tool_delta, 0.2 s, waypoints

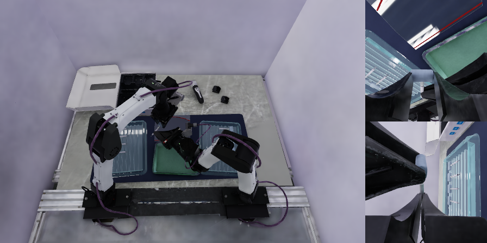R -96 827 436, -65 6 76, 12 99 3, 4. L -76 814 483, 12 98 15, 81 0 -59, 31. Camera 965, 2 86 52, 100 -3 0

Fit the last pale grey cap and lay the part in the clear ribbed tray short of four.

R489501497500500500515 L506499501501499500469
